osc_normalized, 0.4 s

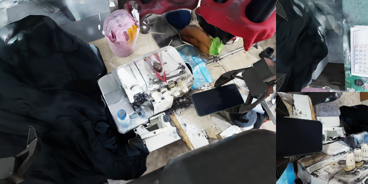R 235 -252 105, 9 64 -76, 99 -14 0, 79. L 369 339 187, 94 -24 -26, -26 -97 -3, 94. Camera 149 74 698, 33 -14 -93, -39 -92 0

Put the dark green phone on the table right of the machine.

[0.171, -0.539, 0.011, 0.005, 0.010, -0.331, 0.19, 0.000, 0.000, 0.000, 0.000, 0.000, 0.000, -1.00]
